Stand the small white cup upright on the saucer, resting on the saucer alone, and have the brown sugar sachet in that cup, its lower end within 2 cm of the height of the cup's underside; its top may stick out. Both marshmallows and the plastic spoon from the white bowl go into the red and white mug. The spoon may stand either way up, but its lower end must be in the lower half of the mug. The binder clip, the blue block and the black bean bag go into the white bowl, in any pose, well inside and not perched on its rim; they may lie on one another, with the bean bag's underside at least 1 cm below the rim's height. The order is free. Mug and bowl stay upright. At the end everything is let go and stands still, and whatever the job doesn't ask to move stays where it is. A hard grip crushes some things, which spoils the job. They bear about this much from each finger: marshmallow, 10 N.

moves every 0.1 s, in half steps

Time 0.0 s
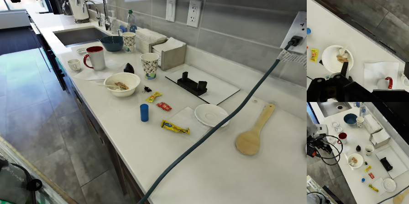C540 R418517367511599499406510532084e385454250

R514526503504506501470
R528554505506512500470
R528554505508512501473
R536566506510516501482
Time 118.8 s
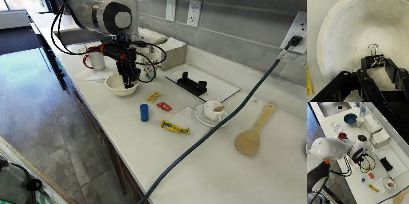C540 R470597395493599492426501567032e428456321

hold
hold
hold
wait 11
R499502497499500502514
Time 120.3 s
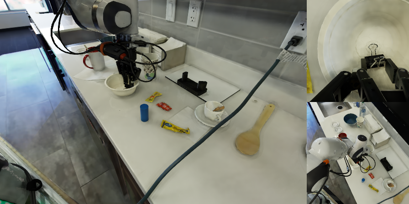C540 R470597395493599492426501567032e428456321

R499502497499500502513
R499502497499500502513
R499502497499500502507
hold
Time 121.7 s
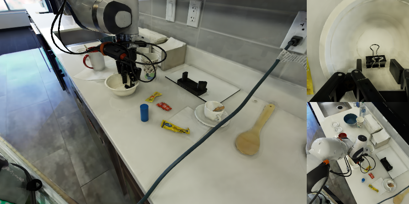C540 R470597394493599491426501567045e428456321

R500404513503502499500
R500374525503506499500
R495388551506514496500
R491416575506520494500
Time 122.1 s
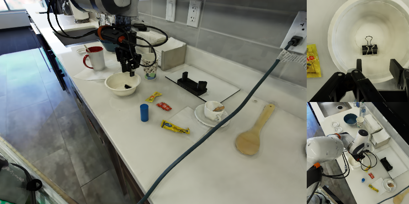C540 R471582397494600493428500569045e424452315

R486450584506524494500
R484480594504526495500
R489496598504528495500
R495506600502528494500
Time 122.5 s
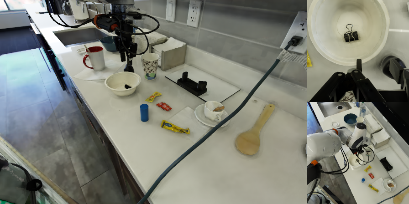C540 R469576407496600497434500575045e423452316

R499510580501522496500
R502512573499520496500
R505510563499518496500
R507508560500516494500
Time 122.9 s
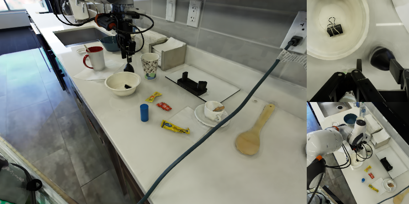C540 R467577417496600499442499582045e424455322

R507506553500514494500
R507506547498512493500
R507506541498512493500
R508506537498510493500
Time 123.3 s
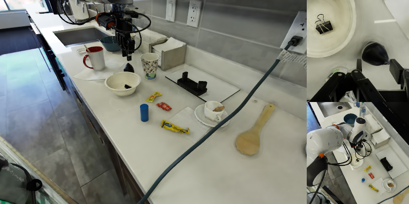C540 R467577423497600500446498584045e425457324

R509506535498510493500
R510506533498510493500
R511506529496508492500
R511506523496506492500
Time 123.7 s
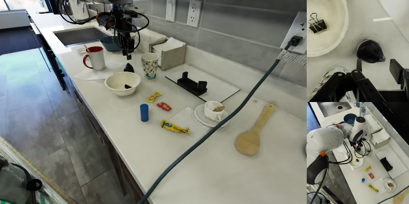C540 R466577425497600501449498586045e425458326

R510506518496504494500
R512506515496504494500
R511506512496504494500
R511506510498504495500
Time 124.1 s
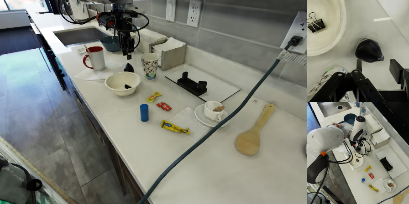C540 R467577426497600501449498586045e425459327

R511506510498504495500
R509504510498502495500
R506504506
R502502505
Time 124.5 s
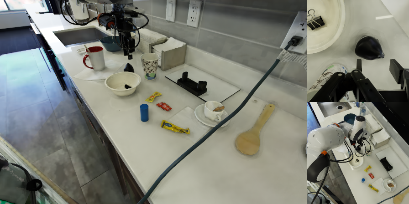C540 R468578427500600500450500587045e425460328

hold
hold
hold
hold
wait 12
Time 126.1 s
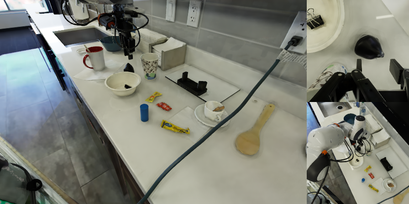C540 R468578428500600499450500587045e425460329

R493528491500500500533
R486552487500500500533
R486560487500500500530
R489568494503500499521
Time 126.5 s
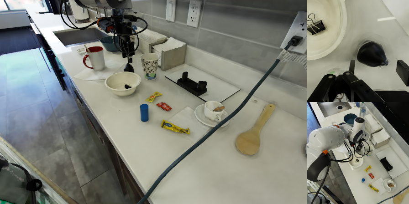C540 R466582425499600498450501587069e426461329

R497568501503500497513
R500562506505502498505
R504556508
R503542510
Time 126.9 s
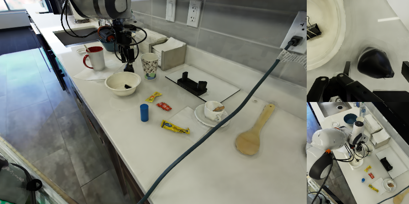C540 R465590425499600498450501586078e427463332

R506534508
R506530508
R506530508
R506530508
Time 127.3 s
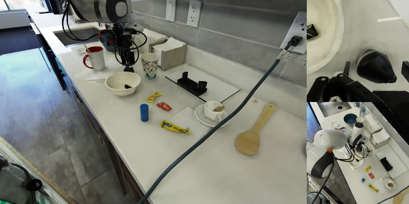C540 R465593425499600498450501586078e427464333

R506532508
R506532506
R506526506
R506520506
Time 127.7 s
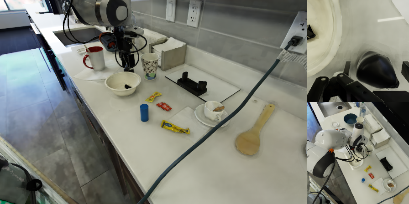C540 R465596425499600498450501586078e428465334

R506514506
R506512506
R505510504
R503508503
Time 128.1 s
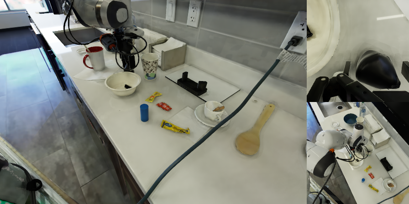C540 R466597426500600500451500587078e428466335

R502504501
hold
hold
hold
hold
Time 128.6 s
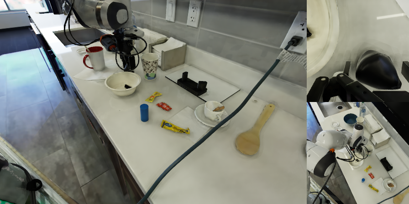C540 R466598426500600500451500587078e428466335

R498498499500500500460
R498498499500500500460
R500498500500500500460
R500498500500500500460
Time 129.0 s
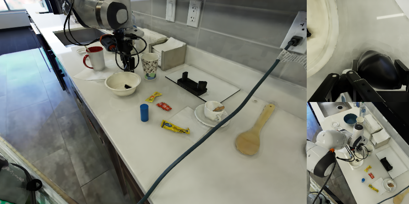C540 R466598426500600500451500587054e428466335

R500498500500500500460
R499500497497500501460
R498500499497500501460
R498500499497500501460
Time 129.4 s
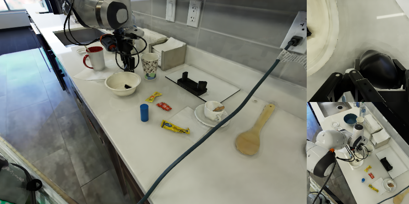C540 R466598426500600500451500587050e428466335

hold
hold
hold
hold
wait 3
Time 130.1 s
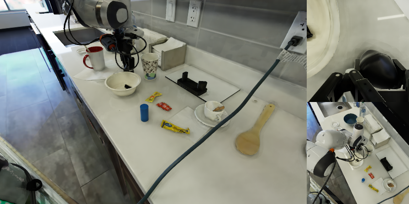C540 R466597425500600499451501587050e428466335

hold
R501470503
R501438503
R501398492
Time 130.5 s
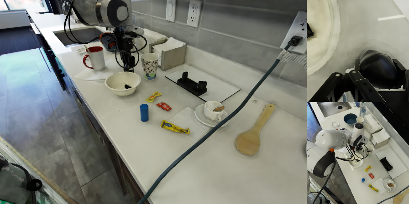C540 R466595426500600498451501587050e427465334

R497366478
R490366437503504499490
R483380403504506499490
R479420378504508501490
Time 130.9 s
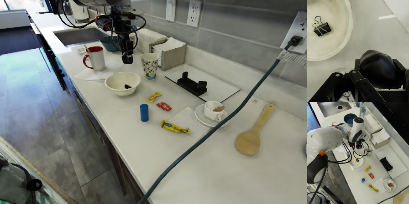C540 R467577421501600498452502588050e423457325

R475452366504510501490
R472474369503510503490
R471494376506510502490
R471504384508510503490
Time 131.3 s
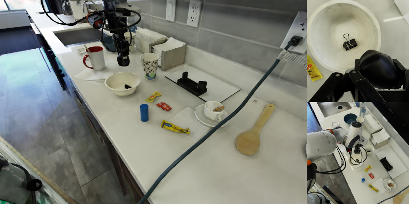C540 R465574404500600496456504590050e419450313

R472512391508508501490
R477534409508508501490
R481554428511506500490
R484556448511506500490
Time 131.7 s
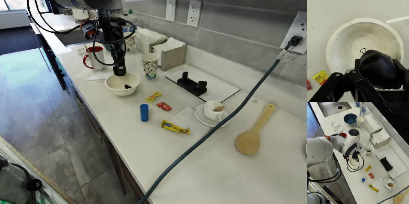C540 R462580392500600496458504591050e416448307

R488560466508504501490
R491556482508502501490
R496546494508502501490
R498544499508502501490
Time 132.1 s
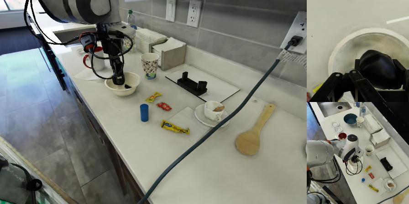C540 R461587388500600496459503591050e418448308

R500540500506502500490
R502534501506502500490
R502524501506502500490
R502520501506502500490
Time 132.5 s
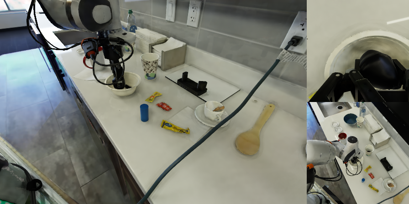C540 R461592388500600496459503591050e419450311

R504520501509502499490
R503520503509502499490
R502522501506502500490
R503524499506502500490
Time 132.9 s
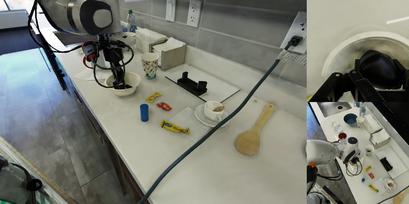C540 R461594388500600497459503591050e420450313

R502518501506502500490
R504512501506502500490
R504506501506502500490
R504502501507502498490
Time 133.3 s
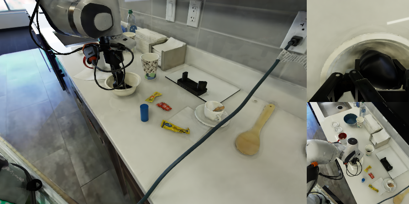C540 R461596388500600496459503591050e421451314

R504500501507502498490
R504500501507502498490
R503502499506502500490
hold
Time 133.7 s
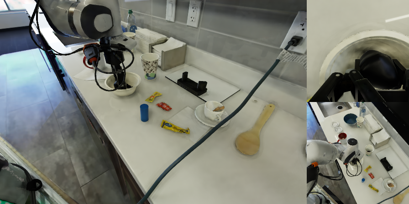C540 R462596389500600499460501592050e421451314

R497500497
R496498499
R496496501
R496496501
